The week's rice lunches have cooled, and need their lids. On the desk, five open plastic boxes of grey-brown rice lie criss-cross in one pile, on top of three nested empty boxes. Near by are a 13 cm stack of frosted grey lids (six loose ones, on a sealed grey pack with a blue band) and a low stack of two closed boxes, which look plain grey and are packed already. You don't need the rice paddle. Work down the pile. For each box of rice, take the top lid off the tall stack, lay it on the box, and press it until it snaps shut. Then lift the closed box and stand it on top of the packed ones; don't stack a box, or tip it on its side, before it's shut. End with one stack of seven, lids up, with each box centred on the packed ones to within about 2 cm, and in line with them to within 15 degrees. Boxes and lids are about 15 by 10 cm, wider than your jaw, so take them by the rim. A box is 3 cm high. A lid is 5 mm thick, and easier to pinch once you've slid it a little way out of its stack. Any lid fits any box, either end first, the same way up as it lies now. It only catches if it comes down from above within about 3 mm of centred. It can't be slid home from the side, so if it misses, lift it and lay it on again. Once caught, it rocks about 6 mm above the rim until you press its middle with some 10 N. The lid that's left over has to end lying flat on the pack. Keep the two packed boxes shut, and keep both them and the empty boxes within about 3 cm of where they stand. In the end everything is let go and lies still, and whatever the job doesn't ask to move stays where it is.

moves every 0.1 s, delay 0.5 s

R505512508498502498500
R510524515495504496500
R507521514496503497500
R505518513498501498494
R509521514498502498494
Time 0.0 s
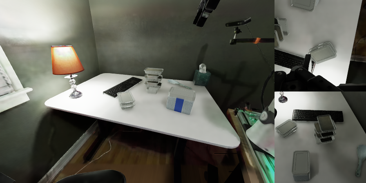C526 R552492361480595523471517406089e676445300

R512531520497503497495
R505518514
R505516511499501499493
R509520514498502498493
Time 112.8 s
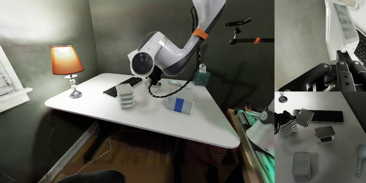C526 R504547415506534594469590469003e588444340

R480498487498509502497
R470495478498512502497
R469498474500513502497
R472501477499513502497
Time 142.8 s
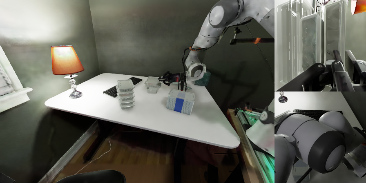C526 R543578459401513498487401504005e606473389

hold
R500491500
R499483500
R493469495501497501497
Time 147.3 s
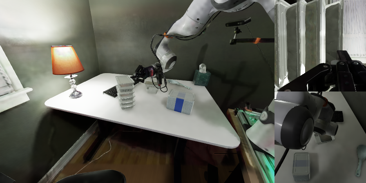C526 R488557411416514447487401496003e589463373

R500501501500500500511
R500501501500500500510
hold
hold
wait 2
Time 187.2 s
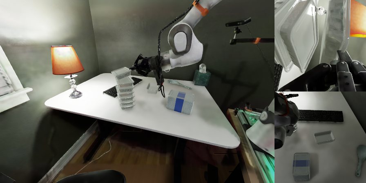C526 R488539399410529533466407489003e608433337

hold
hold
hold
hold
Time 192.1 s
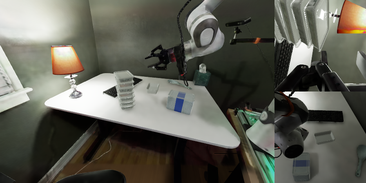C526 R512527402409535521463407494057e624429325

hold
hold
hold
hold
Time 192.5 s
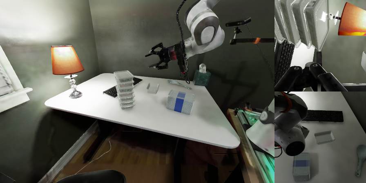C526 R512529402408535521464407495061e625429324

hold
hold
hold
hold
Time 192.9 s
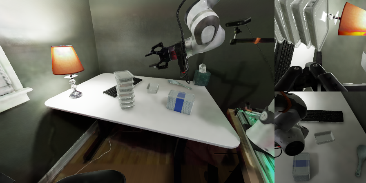C526 R512529401409535521463407495061e626429323

hold
hold
hold
hold
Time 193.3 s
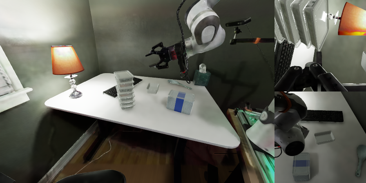C526 R512529401409535520463407495061e626429323

hold
hold
hold
hold
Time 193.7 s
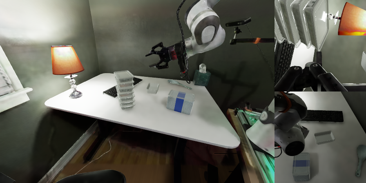C526 R512529401409535520463407495061e626428323

done
